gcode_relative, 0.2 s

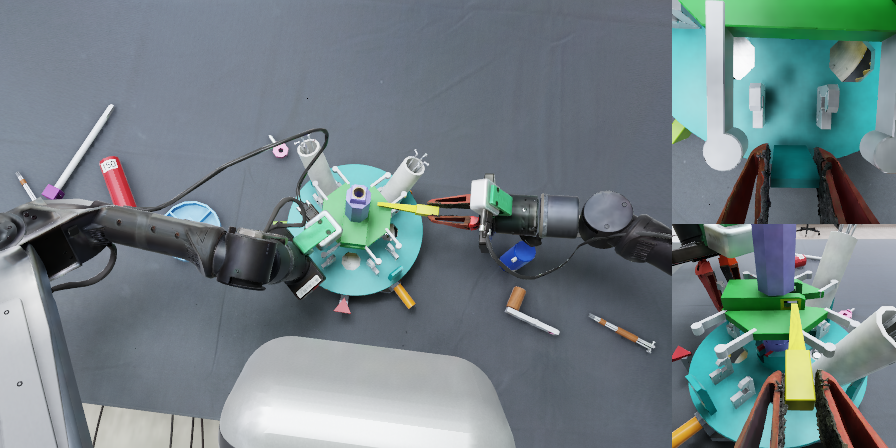R 431 -103 150, 4 96 -29, 100 -4 -1, 14. L 349 92 88, 24 -24 -94, -72 -70 0, 22. Camera 159 23 1027, 26 3 -96, 10 -99 0

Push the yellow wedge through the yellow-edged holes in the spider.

T1 G91 G1 X-0.6 Y3.1 Z-2.7 A0.0 B0.0 C0.0 S0.0
T2 G91 G1 X0.0 Y0.0 Z0.0 A0.0 B0.0 C-0.1 S0.0
